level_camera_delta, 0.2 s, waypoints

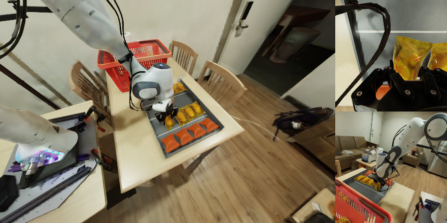R -2 543 334, 6 99 -13, 90 0 43, 48. Camera 575, 0 80 61, 100 1 0

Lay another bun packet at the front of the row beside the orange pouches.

R498498499500500500526
